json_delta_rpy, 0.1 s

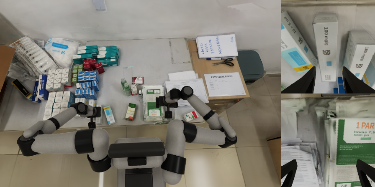R 314 -179 146, 1 1 -100, 1 100 1, 89. L 290 293 84, 17 -1 -99, -1 100 -1, 40. Camera -41 -17 1161, 40 0 -91, -2 -100 -1

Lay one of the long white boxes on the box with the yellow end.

{"left": {"position": {"x": 1.8, "y": -0.5, "z": -2.8}, "rotation": {"roll": 0.4, "pitch": 0.0, "yaw": 0.5}, "grip": 0.51}}
